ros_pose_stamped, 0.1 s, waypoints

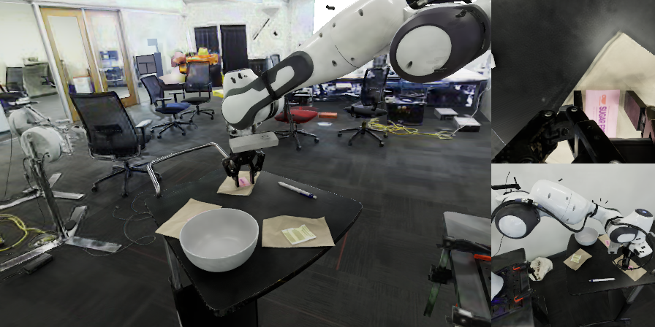R 750 -179 16, -1 1 -100, 70 71 0, 47. Camera 362 538 449, 43 -80 -41, -89 -45 -5
pose: {position: {x: 0.7505, y: -0.1790, z: 0.0158}, orientation: {x: -0.378, y: -0.926, z: -0.001, w: 0.006}}
gripper: {position: 0.0470}

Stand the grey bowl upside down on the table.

pose: {position: {x: 0.7496, y: -0.1789, z: 0.0174}, orientation: {x: -0.379, y: -0.925, z: -0.001, w: 0.005}}
gripper: {position: 0.0502}
